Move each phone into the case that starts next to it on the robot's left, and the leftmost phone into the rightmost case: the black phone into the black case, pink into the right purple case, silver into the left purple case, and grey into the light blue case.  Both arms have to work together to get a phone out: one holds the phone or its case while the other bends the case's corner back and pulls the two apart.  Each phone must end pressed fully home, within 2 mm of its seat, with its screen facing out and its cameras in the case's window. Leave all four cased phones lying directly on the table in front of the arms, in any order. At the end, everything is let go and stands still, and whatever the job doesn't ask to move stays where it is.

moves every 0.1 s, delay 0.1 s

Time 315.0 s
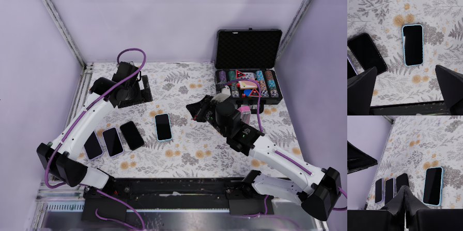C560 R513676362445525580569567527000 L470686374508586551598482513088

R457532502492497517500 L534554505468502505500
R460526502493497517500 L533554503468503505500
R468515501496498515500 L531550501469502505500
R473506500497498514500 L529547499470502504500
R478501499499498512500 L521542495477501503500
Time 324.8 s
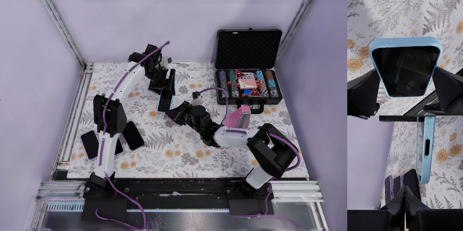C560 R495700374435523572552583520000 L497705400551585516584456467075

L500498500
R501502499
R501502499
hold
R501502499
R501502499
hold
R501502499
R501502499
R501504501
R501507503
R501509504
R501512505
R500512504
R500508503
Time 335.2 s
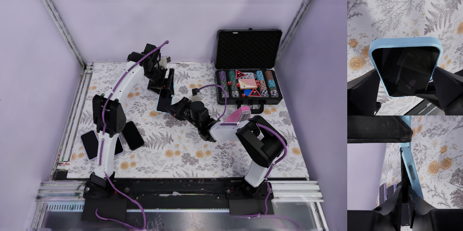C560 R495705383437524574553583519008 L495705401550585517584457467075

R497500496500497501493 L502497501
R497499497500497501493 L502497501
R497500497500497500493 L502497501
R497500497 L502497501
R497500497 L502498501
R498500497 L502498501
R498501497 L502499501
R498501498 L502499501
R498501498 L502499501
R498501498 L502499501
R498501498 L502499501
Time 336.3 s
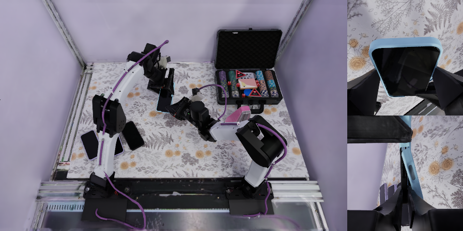C560 R495705383436523574552583519008 L495704401550585517584457467075

R498501498 L502500500
hold
R499502499
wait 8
R499499498497502496493 L503502501
R498496498495504492493 L504504501
R496495497494507488493 L505505501
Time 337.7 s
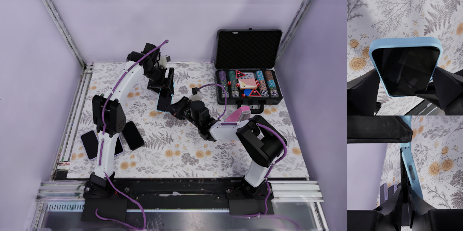C560 R495705384437525574554582519008 L495704402550585518584457467075

R497494495493509486493 L506505499
R498493494493509485493 L506504497
R499493493494508484493 L506504497
R500494492495507486493 L506505497
R501493492497506487493 L506506497
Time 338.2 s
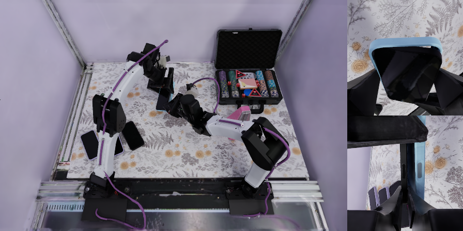C560 R493703384448539576568573509008 L495705402550585518584457467075

R502492491498505492493 L506508498
R502491490500503495493 L507510499
R502492491 L506510500
R502491493 L505509501
R501490494 L503506502
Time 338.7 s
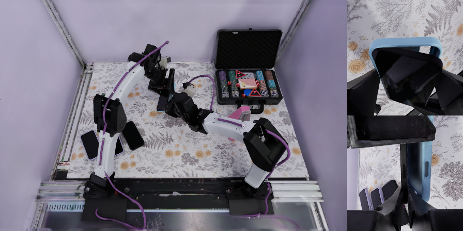C560 R493702383455547576575566504008 L496706401551585516584456468075

R500489494 L502505502
R500488494 L502505502
R500488494 L502504502
R499488495 L501504503
R498488497503500503493 L499503504
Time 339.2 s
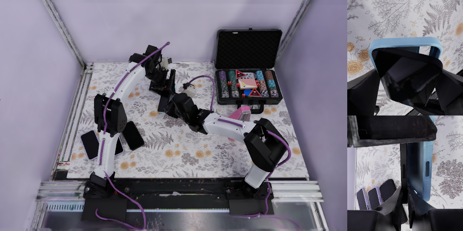C560 R494703382457548576577564503008 L498707400552584515583455467075

R497488498503499504493 L497503505502499502490
R496489499502499504493 L496503506502498502490
R497490501502500504493 L495502506503499503490
R500493504502501503493 L493503503501499503490
R501496506502502503493 L492504500500499504490
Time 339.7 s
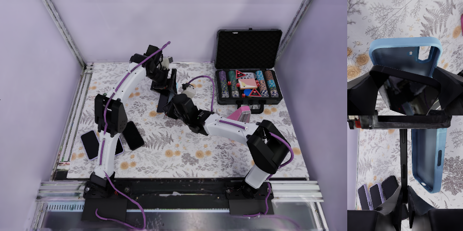C560 R492701380455547576577564506008 L499707402553583517582454467075

R502496506502502502493 L492504499500500504490
R502496506 L492504499499500504490
R502496506 L493504498499500503490
R503498505 L494503498499500503490
R504499505 L494503498
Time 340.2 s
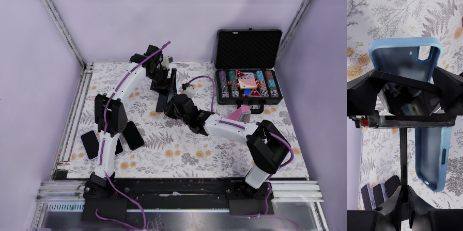C560 R491700380453545576575566507008 L499707402552583518583455467075

R504500504 L494503498
R504502503 L495502498
R503502502 L497501498
R503502502 L498501500
R503502502
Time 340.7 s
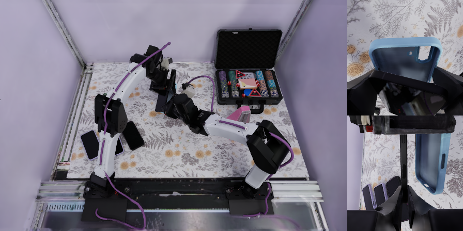C560 R491700380452545576574566507008 L498707402551585517584456467075

R503502501
R502502501
R502502501
R501502500
hold
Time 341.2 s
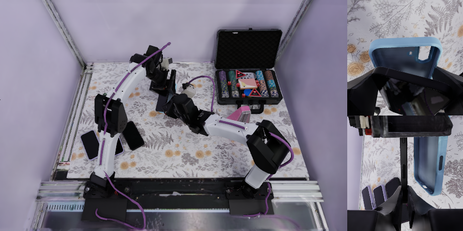C560 R492699381454544577575566507008 L498708401550585517584457467075

hold
hold
hold
hold
hold
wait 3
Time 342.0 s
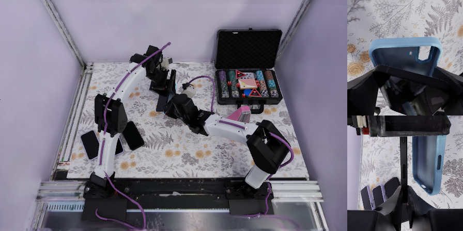C560 R492700380454545577575566506008 L498708401550585517584457467075

hold
R497503489
R495507478 L501500501
R492513465 L502501501
R490516454 L502502501
R488511454 L503502501
R490505460503501504493 L502501502
R493499472503503505493 L503501502
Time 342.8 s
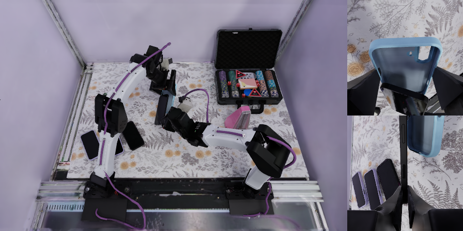C560 R488709364454549574578563507008 L498708401550585517584457467075

R496497479503504505493 L503501502
R498496488503504504493 L503501501
R500496493503503504493 L503499502
R507491498503502505493 L491505506
R513485500503501506493 L479512511
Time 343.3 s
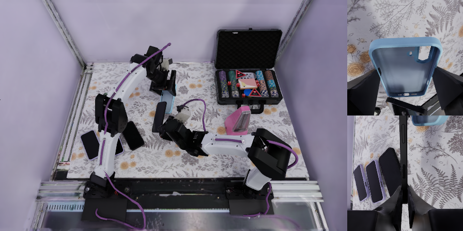C560 R487709358454548575577564506008 L498709402550585516584457467075

R525473500504498510493 L458524519
R532463501505496514493 L439534524
R538458503506494516493 L448535506495494505490
R537457502507492516493 L466534485490490511490
R529462498506490514493 L497529460486486517490
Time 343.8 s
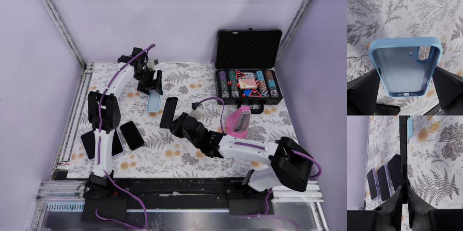C560 R500699359450539577567573507008 L479718408546587517587459475075

R524469495505489512493 L519518447485484520490
R517477493504488509493 L525508444486480521490
R513484492504489506493 L522499445488478522490
R507490492503490504493 L512494451490477521490
R504495492503491502493 L506493454490477520490
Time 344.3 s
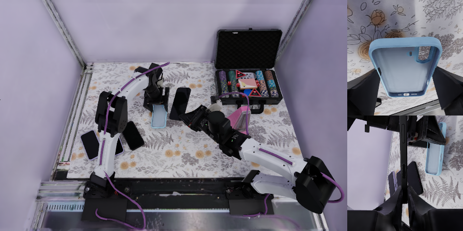C560 R511686361441526577554583514008 L486731389522597503597478494075

R500500493502492501493 L501500461491480517490
R498504494501493499493 L499506466492483514490
R497505495501494499493 L496513475495488510490
R496504495502495499493 L494518483497491507490
R497504496502496499493 L494517489498494505490
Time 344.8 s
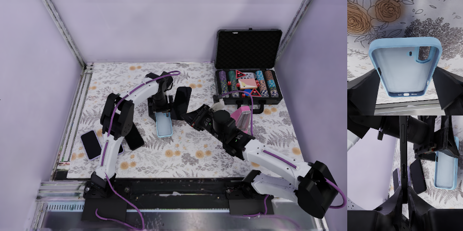C560 R512684360437524574551584516008 L488736378506600496599495514075

R498505497502497498493 L497514495500496503490
R498503497502497499493 L499508497501498502490
R498500499 L498506495500498503490
R498498500 L497505493499499503490
R499497501 L496504492499499504490
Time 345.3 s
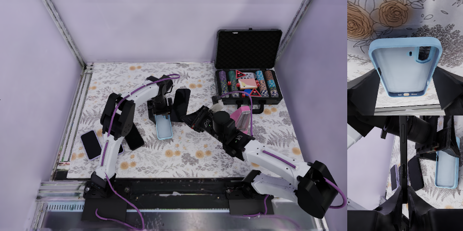C560 R512686358436525572553583518008 L488738379506600497599494516075

R499498501 L496504492498499504490
L496504492498499504490
L497503492498499503490
R501502501 L498502493
R501502501 L498501495
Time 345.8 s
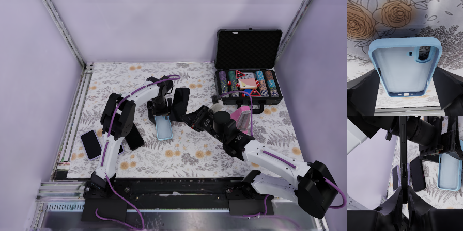C560 R511685359435523572551583520008 L488740377504600497599497517075

R501502501 L499499498
L499498499
hold
L500498499
L500498499
L500498500
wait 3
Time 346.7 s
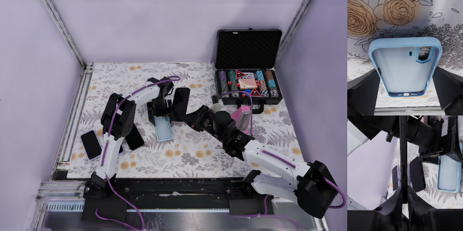C560 R512685359435523572552583520008 L488740377503600496599498517075

L501498501
L501498501
L501498501501500499514
L501498501501500499511
L501498501501500499511
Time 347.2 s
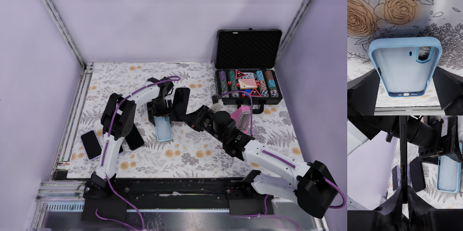C560 R512685359435523572552583520008 L487740377503600496599498517085

hold
L501499501
hold
L501489501
L500478501
L493464502
L488450505
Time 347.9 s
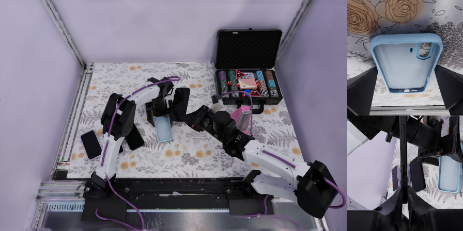C560 R512685359435523572552583520008 L487739375502600494599499517086

L468435511504501497500
L449427513505503496500
L452424511509509490500
L467423508513516484500
L493428503517523479500
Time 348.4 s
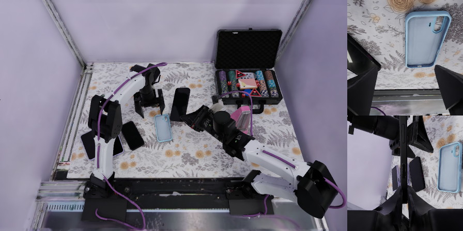C560 R512685359435523572552583520008 L472715380508600502598492516086

L512433500518527475500
L521437500519527474500
L524439503520527473500
L541440501519523476500
L557440499518519479500
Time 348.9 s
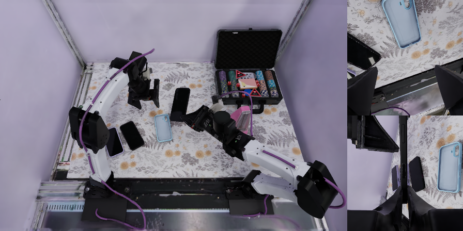C560 R512685359435523572552583520008 L477696377533594512594468489086

L566448496514513484500
L572458490510510489500
L561469492505504492500
L550480496502500495500
L534494502499497498500
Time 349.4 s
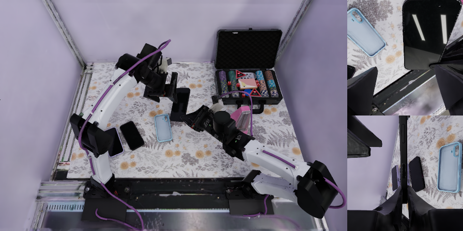C560 R512685359435523572552583520008 L501676371551584520584457467086

L523502504498496500500
L514503506498497501500
L509502508
L507501509
L506503508
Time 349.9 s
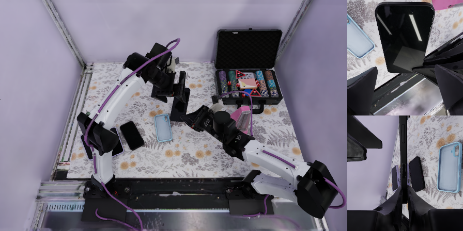C560 R512685359435523572552583520008 L506676370550585519585457470086

L506503508
L507503509
L506503508
L504502505
L503499503
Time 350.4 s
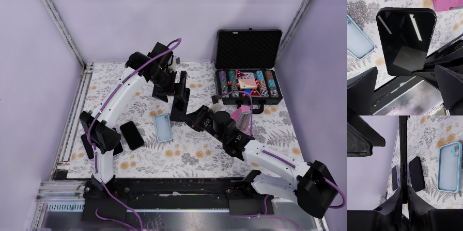C560 R512685359435523572552583520008 L506678372549585518586457471086

L502497502
L502497502
L501499502
L501499502
L501499502
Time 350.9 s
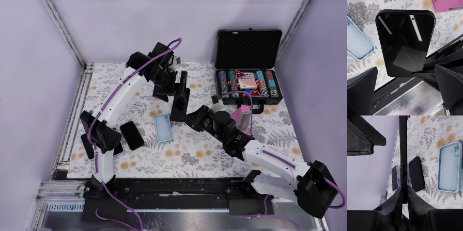C560 R512685359435523572552583520008 L507677372549585519586457471086

hold
hold
hold
L503506499500501499500
L505513499501502498500
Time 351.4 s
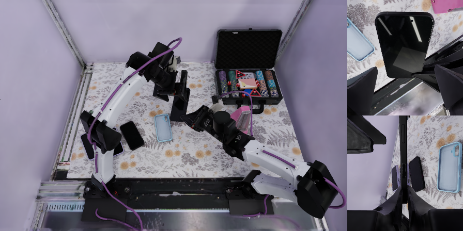C560 R512685359435523572552583520008 L507677373550585520585457470086

L506516498500503498500
L504516494500503498500
L504502494502503497500
L503497494502503497500
L502494494502502497500
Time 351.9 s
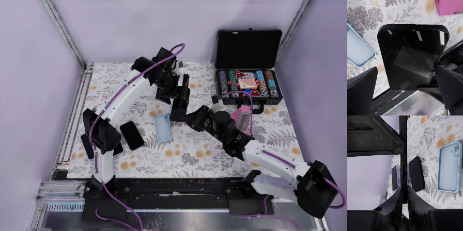C560 R512685359435523572552583520008 L509685374549585519585457470086

L502497493501502497500
L502500493
L503502492
L501499492
L500497492
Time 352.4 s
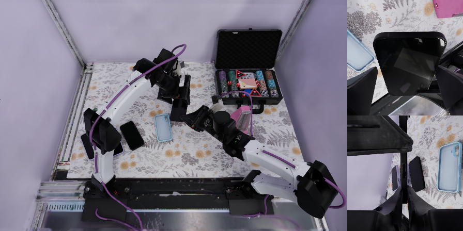C560 R512685359435523572552583520008 L511686375551584520584457469086

L498497491
L497498491
L497498490
L498496491
L499493494
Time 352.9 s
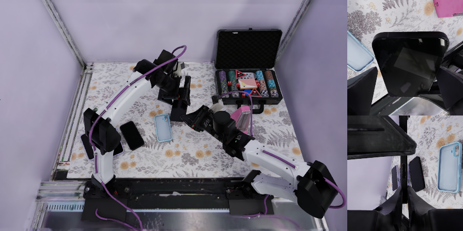C560 R512685359435523572552583520008 L511687374551584519584456469086

L500494496
L500498498
L500502499
L500504500
L500504500
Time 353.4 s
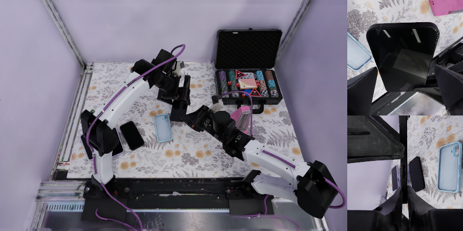C560 R512685359435523572552583520008 L511685372553583519583455467086

L500504500
L500503500
L500503500
L500502501
L500502501
L500502501
L500503501
L501504501
L501504501
L501504501
L501504501
L501504501
L501504501
L501504501
L500503502
L500502502
L501501502
L500501502
L500501502
hold
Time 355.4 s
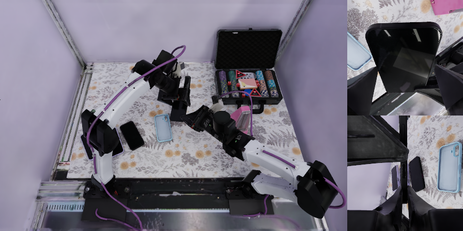C560 R512685359435523572552583520008 L511685372552583518583455468086

hold
hold
hold
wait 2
L500499501500500500460
L500499501500500500460
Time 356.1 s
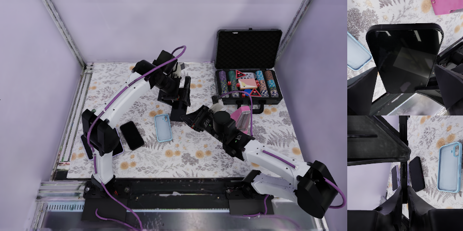C560 R512685359435523572552583520008 L511686372552583518583455468075

L500499501500500500460
L500498500500500500460
L500498500500500500460
L500498500500500500460
L500498500
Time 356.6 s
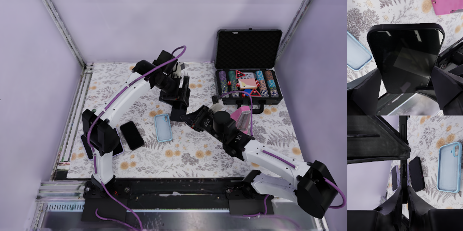C560 R512685359435523573552583519008 L511686373552584518583455468072

L500498500
L500498500
L500498500
L500498500
L500498500
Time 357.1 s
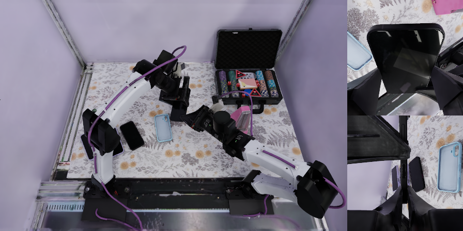C560 R512685359435523573552583519008 L511686373552584518584456468072

L500498500
L500498500
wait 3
R499500499500500500515
R500500500500500500515
R500500500500500500514
R501502500
R500504499
R501504499
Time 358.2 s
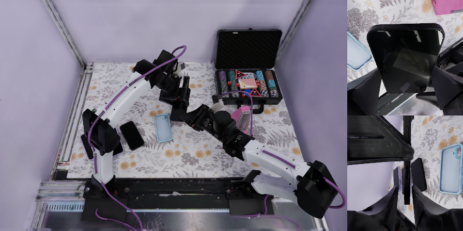C560 R512684359435522573551584520021 L511686373552584518584455468072

R501504500
R506502494
R511500487
R516499481
R520501479
R516505482497500498500 L492503507
R512508485497500497500 L484506514500499501490
R507516490495500496500 L463516518498495503490
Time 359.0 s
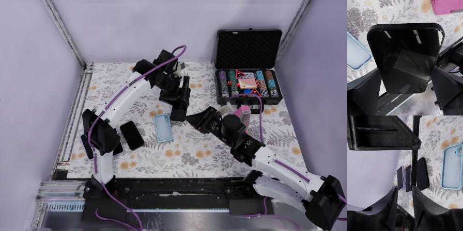C560 R517678354435517574548584523022 L511685373552584518584455468072

R504521494494500495500 L445525520495491506490
R502521496495499495500 L427537518492488509490
R501518496495499496500 L419538513491487510490
R501517497496499496500 L417533510492487511490
R501517497496499497500 L416529509493487511490
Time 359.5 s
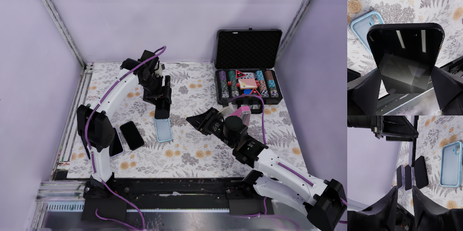C560 R518679353435519574550584522022 L489698382541590517591461488072

R500514497496499497500 L416530507493487511490
R500510498497499498500 L414534503491487512490
R499504498 L414538502489487513490
L415540502488488513490
L415547501485488513490
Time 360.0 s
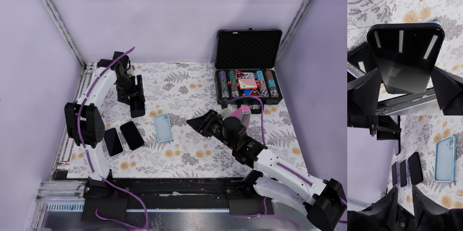C560 R519683352436523573552583519022 L457707390525595519595472511072

L415553500482487513490
L419550499483487513490
L423541501485488512490
L433531502488490511490
L440526501489492510490
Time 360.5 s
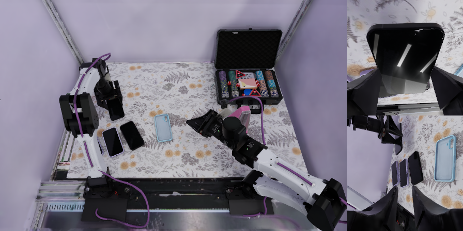C560 R519683352436524573552583519022 L422726396507599508593490537072

L455527496490495508490
L467529491490497505490
L482528487491499503490
L490527488493501502490
L495523490495502501490
